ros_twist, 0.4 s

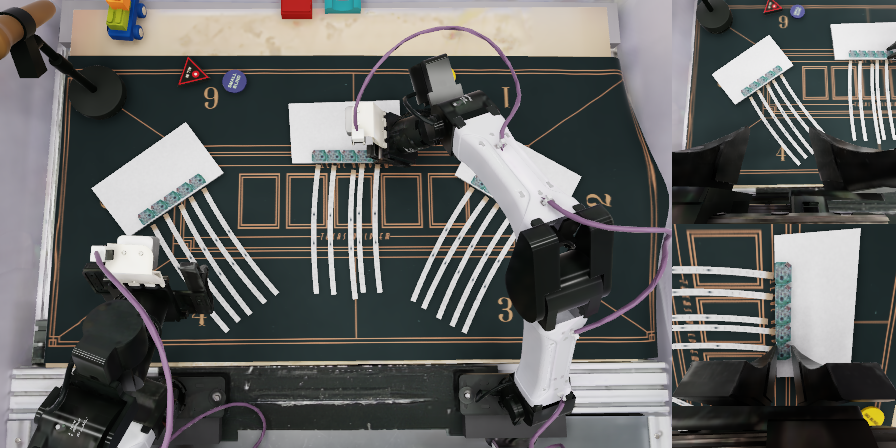R 442 -71 25, 0 67 -75, 100 -2 -2, 23. L 222 266 151, 79 -1 -62, -1 -100 1, 93. Camera 209 17 813, 12 -1 -99, -1 -100 1

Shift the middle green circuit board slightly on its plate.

right_twist: {linear: {x: 0.000, y: -0.001, z: -0.002}, angular: {x: 0.00, y: 0.00, z: 0.00}}
right_gripper: {position: 0.016}
left_twist: {linear: {x: 0.000, y: 0.000, z: 0.000}, angular: {x: 0.00, y: 0.00, z: 0.00}}
left_gripper: {position: 0.093}
